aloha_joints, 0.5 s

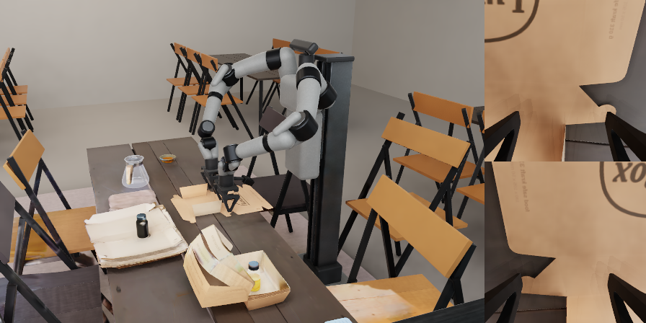R joints -72 29 -101 -85 -41 -28 -35, 354 -80 25, -2 9 -100, -4 99 9, 75. L joints -48 47 -71 -102 -52 -34 -57, 358 98 29, 0 -7 -100, -4 100 -7, 76. Camera 882 1695 821, -33 -88 -34, -94 35 0
[-0.835, 0.821, -1.246, -1.778, -0.907, -0.586, -0.990, 0.85, -1.262, 0.515, -1.771, -1.479, -0.724, -0.496, -0.611, 0.83]

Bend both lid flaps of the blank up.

[-0.832, 0.951, -1.367, -1.984, -0.956, -0.447, -0.998, 0.97, -1.283, 0.640, -1.845, -1.704, -0.761, -0.354, -0.675, 0.98]
